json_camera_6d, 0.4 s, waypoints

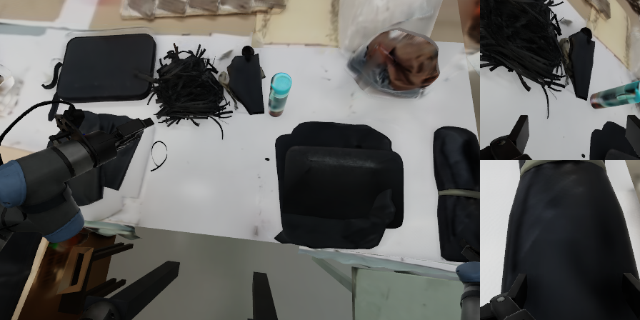R 816 289 731, 14 -39 91, 98 16 -8, 87. L -271 -92 603, 48 -46 75, 71 -30 -64, 88. Camera 870, -4 -22 -97
{"right": {"position": [0.816, 0.289, 0.731], "rotation": [0.112, -0.906, -0.407, 0.983, 0.160, -0.085], "gripper": 0.087}, "left": {"position": [-0.271, -0.092, 0.603], "rotation": [-0.524, -0.832, -0.181, 0.705, -0.305, -0.640], "gripper": 0.088}}

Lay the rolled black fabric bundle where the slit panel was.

{"right": {"position": [0.812, 0.324, 0.724], "rotation": [0.103, -0.911, -0.399, 0.985, 0.149, -0.086], "gripper": 0.087}, "left": {"position": [-0.271, -0.092, 0.602], "rotation": [-0.525, -0.831, -0.182, 0.706, -0.305, -0.639], "gripper": 0.088}}
